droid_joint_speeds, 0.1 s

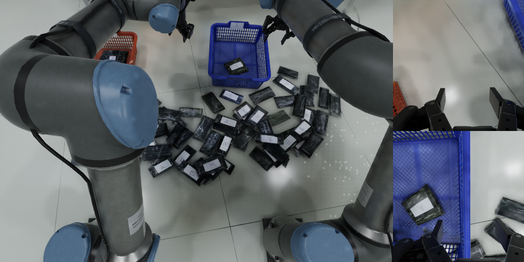R joints -83 -129 -64 -77 95 10, 759 -333 154, 1 9 -100, -9 -99 -9, 72. L joints -98 -125 -70 -58 94 17, 764 76 175, 27 3 -96, -41 -90 -14, 63. Camera 73 -1 753, 41 0 -91, 0 -100 0

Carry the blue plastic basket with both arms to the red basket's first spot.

[0.00, 0.00, 0.00, 0.00, 0.00, 0.00, 0.19, -0.20, -0.36, 0.75, -0.60, -0.20, -0.87, 0.24]
